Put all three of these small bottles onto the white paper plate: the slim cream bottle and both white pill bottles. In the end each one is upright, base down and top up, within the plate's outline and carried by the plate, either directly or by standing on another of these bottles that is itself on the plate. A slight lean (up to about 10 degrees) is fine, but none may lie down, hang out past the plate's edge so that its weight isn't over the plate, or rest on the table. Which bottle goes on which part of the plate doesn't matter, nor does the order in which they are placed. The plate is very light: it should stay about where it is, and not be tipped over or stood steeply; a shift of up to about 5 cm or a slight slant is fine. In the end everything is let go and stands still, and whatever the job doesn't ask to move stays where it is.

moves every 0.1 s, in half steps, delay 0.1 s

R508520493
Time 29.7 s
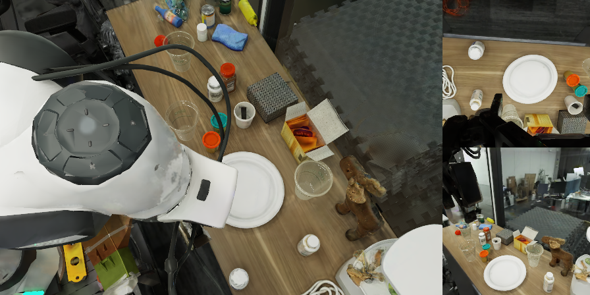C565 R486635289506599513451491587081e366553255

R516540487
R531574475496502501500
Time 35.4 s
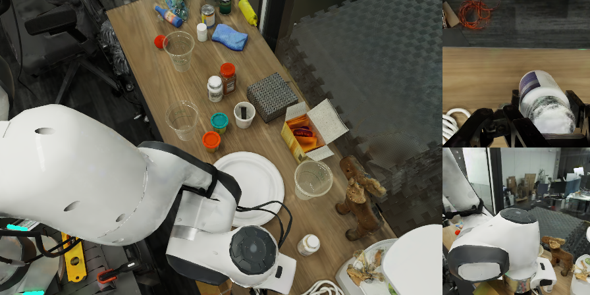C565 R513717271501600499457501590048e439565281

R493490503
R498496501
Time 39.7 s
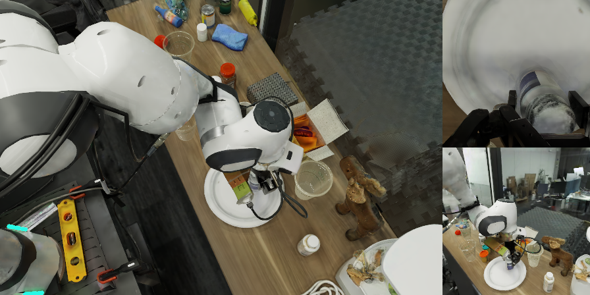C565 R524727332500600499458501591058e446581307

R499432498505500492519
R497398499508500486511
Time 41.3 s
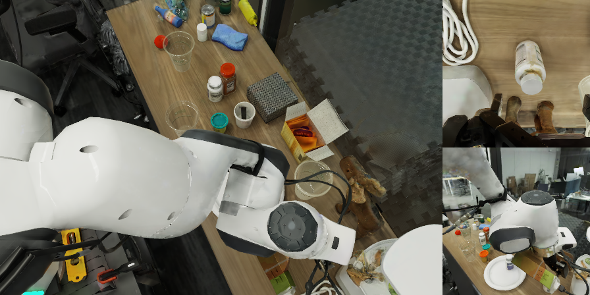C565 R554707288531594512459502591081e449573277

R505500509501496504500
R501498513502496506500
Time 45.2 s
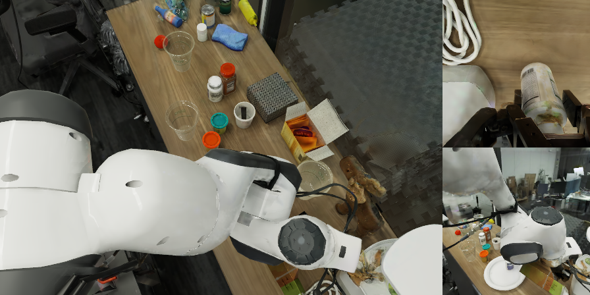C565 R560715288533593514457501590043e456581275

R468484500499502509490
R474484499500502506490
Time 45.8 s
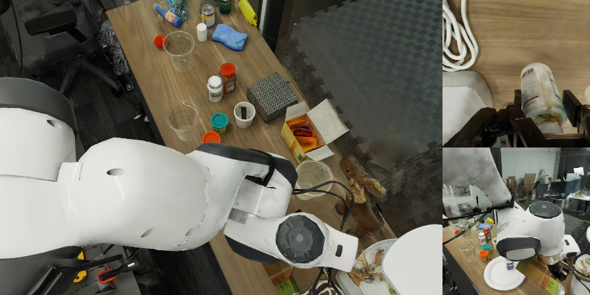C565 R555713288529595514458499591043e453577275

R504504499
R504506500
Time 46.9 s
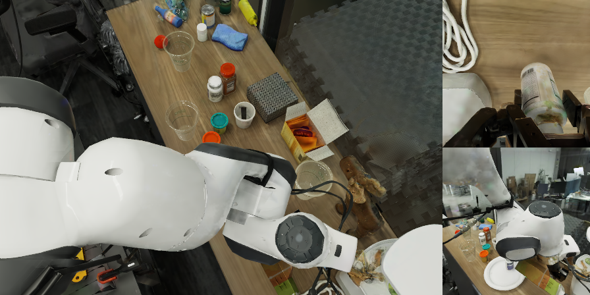C565 R555713288529595514458500591043e453577275

R508500499
R508500499
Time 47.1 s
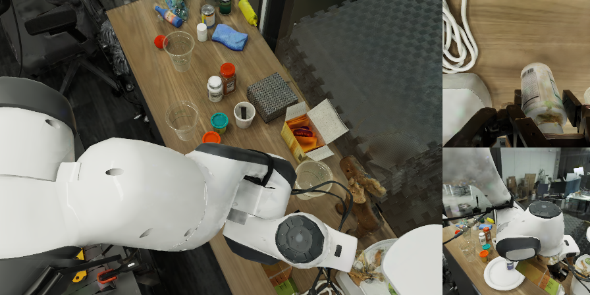C565 R555713288529595514458500591043e453577275

R506500500
hold
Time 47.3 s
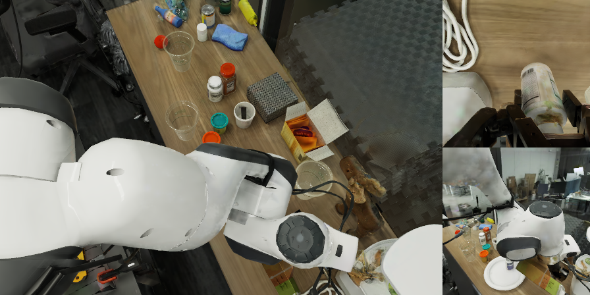C565 R555713288529595514458500591043e453577275

hold
hold
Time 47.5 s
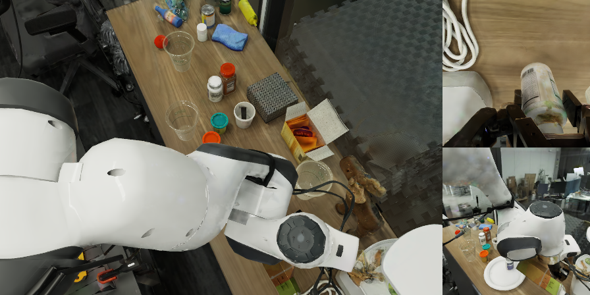C565 R556713288529595514458500591043e453577275

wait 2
R480500514
R461500528
R425500555
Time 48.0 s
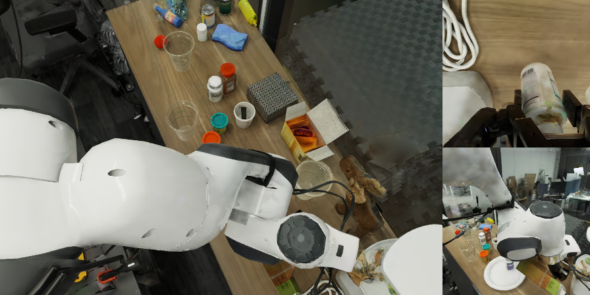C565 R556713288529595514458500591043e453577276

R391498574
R360494593
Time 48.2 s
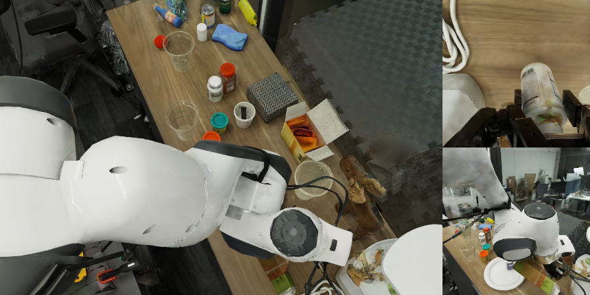C565 R552715292529595514457499590043e453577276

R342486602
R335488600
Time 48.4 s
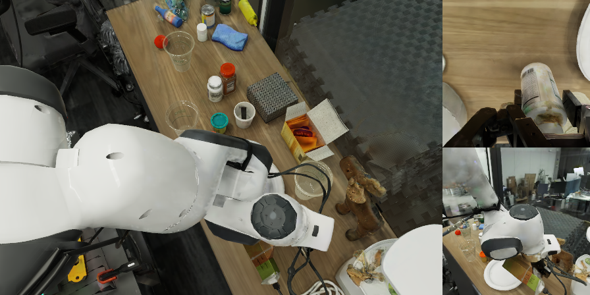C565 R544716299529595515457499590043e451575279

R334492592
R356510571
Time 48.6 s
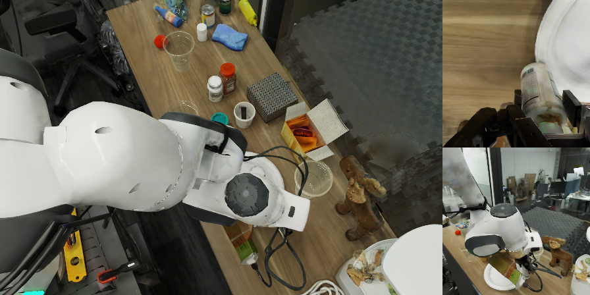C565 R534717309529594515457499590043e448573282

R380528551
R419538523
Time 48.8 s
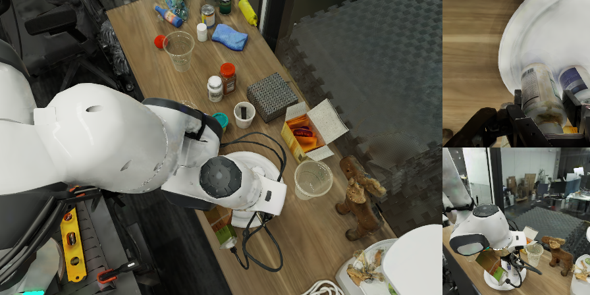C565 R524718316529594516456499590043e446571285

R449546502
R476536492
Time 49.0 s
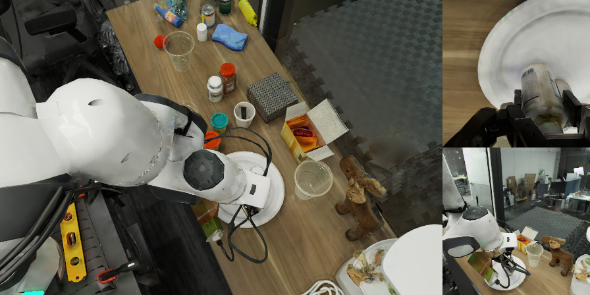C565 R518721319529594515456499590043e447572286

R487522488
R492510490
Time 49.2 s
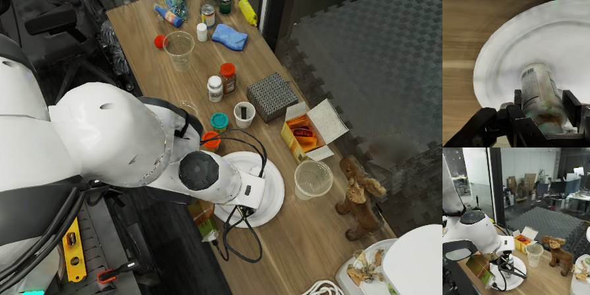C565 R516724319529595515457499590043e448573286

R495502491
R495502491
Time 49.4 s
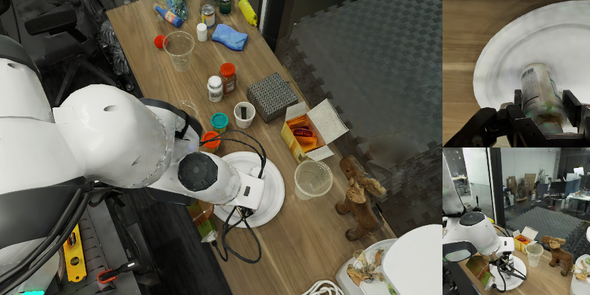C565 R516724318529595514457500590043e449574286

R495502493
R493502494
R493502494
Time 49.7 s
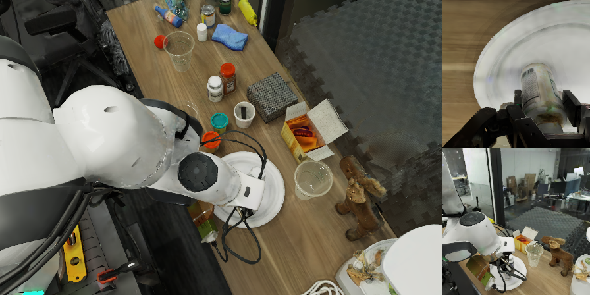C565 R516724318529595514457499590043e449574286

R494502496
R494502496
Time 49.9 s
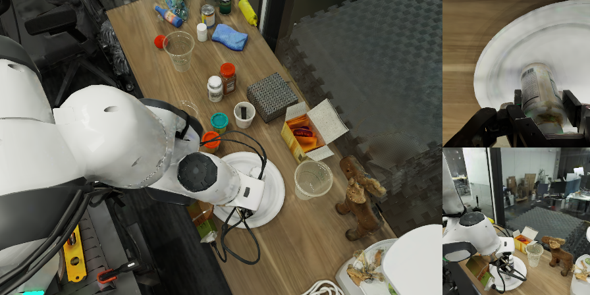C565 R516724318529594514458499591043e449574286

R494502496
R495502498
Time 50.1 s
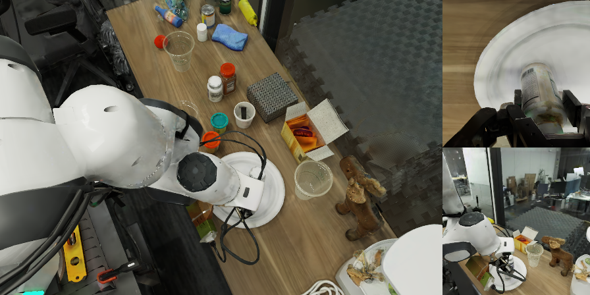C565 R516724318530594514458499591043e449574286

R495502498
R497502497
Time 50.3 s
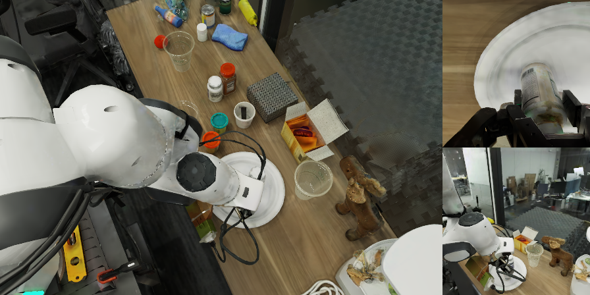C565 R516724318530594514458500591043e449574286

hold
hold
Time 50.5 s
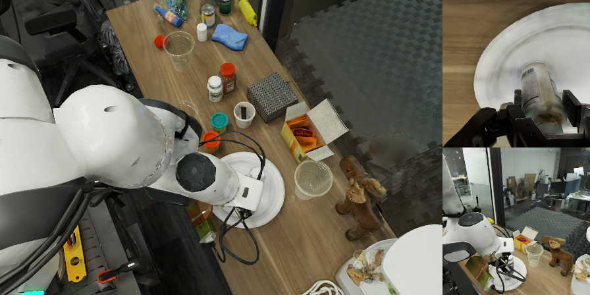C565 R516724318530594514458500591043e449574286

R497500499498500501539
R497500499498500501539
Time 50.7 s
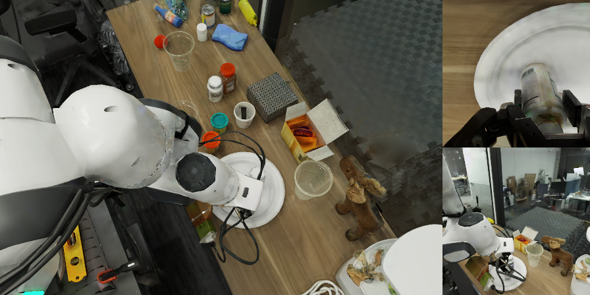C565 R516725318530594514458500591043e449574286

R497484499498500501539
R501466502500500500532
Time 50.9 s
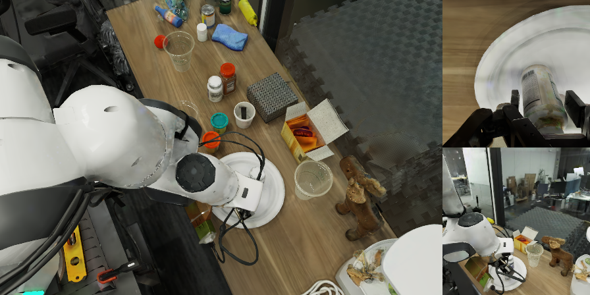C565 R515725317529595514458500591053e449574286

R504426505500498500524
R503390507500498500516
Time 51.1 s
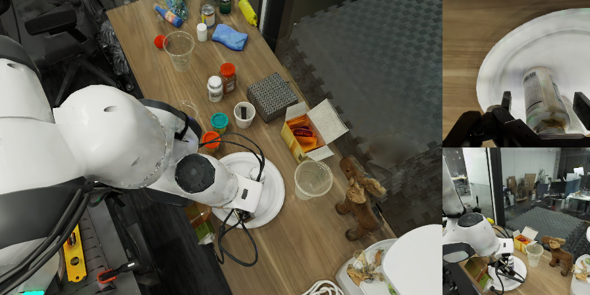C565 R515724317529595513458500591069e448573286

R495374521500498500508
R487368537
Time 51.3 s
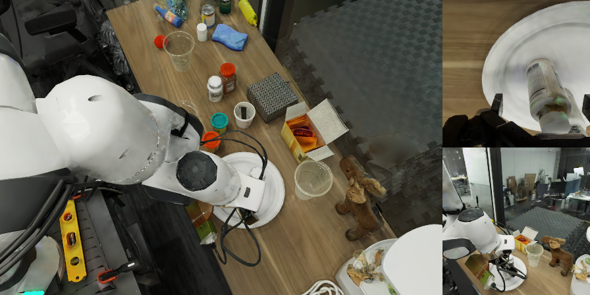C565 R517719316530595512458501591081e444570288

R472398582
R457432617
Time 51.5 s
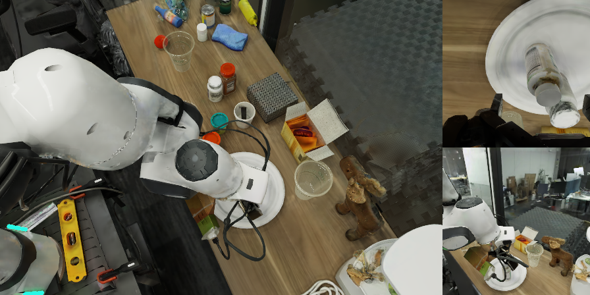C565 R517711318530594512457502590081e437565290

R451462650
R450482665
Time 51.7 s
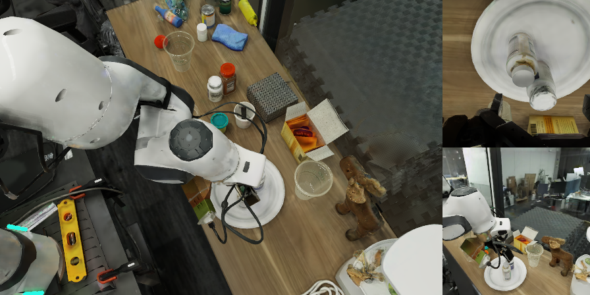C565 R515706326531594513457502590081e430562295

R457490671
R466494674
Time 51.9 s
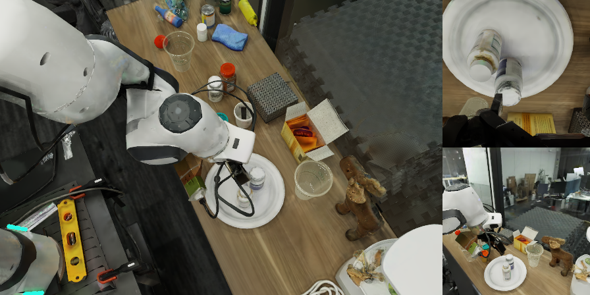C565 R509705339530594514457501590081e425562301

R476498672
R481502672
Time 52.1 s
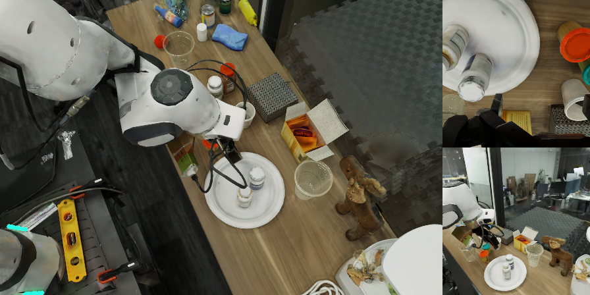C565 R505704351530594514456500590081e421563308

R483502674
R483502674
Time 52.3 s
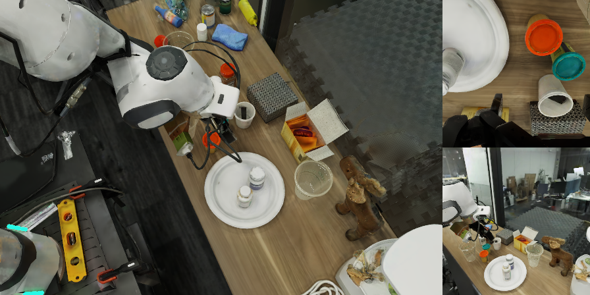C565 R502704364529594515456499590081e417565314

R484502675
R484502675
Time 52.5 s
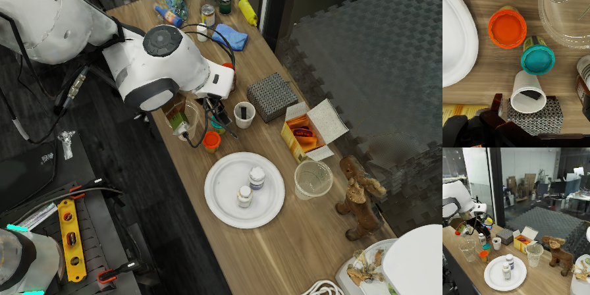C565 R499704376529595515456499590081e414568320

R487508660
R491514643
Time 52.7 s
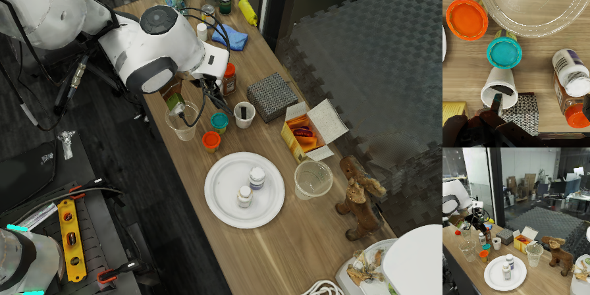C565 R496704388528595515456498590081e411571326

R501530603
R509544567495504498500
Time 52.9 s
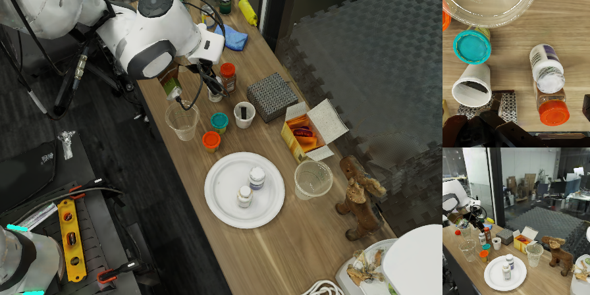C565 R494706398528595516456498590081e409575330

R514536537495504498500
R513522523
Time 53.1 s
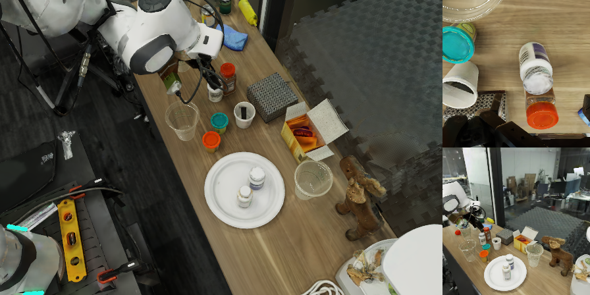C565 R494709402529595515456499590081e408579334

R510506520
R507494519
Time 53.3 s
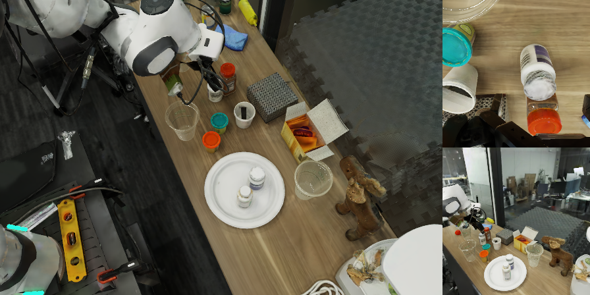C565 R495712402530595513457501590081e408581335

R505490518
R505492513
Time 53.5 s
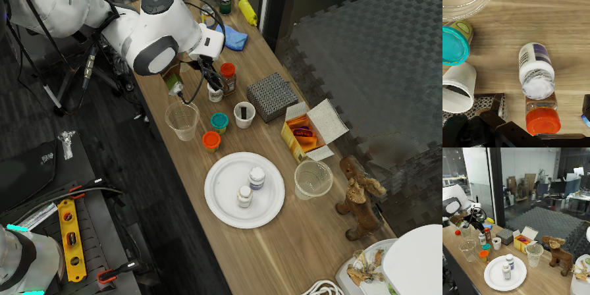C565 R495711403530594514457500590081e408581336

R502496506
hold
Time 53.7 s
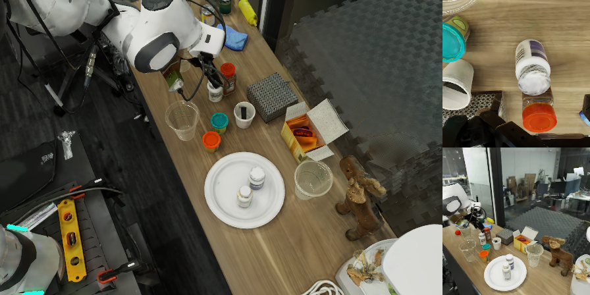C565 R495710405530595514458500591081e408581336

hold
hold
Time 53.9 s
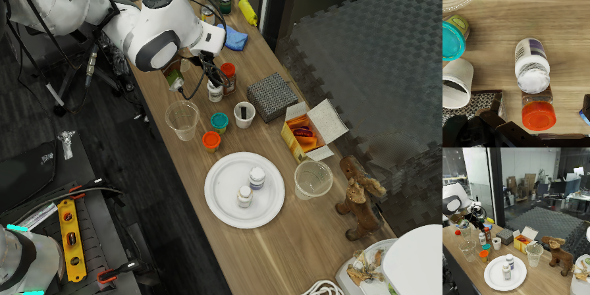C565 R496710405530595513458500591081e409581336

hold
hold
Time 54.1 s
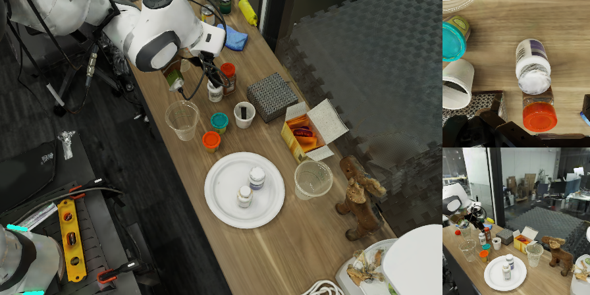C565 R496711405530595513458501591081e409582336

hold
hold
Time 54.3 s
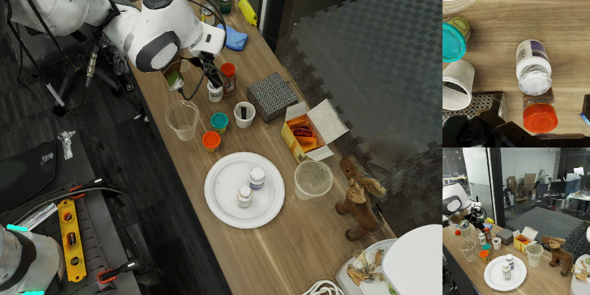C565 R496711404529595513458501591081e409582336

hold
R500520496
R501542491
R501572491
R502592495
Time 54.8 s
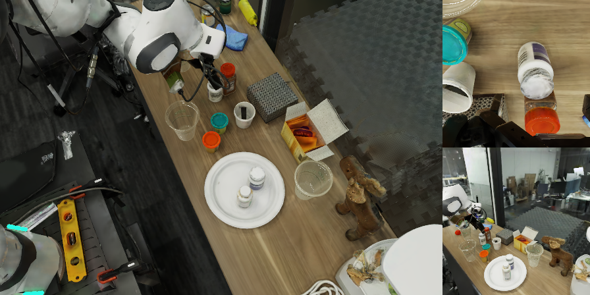C565 R495713403529595512458502591081e409583337

R505590502
R507578506506498498500
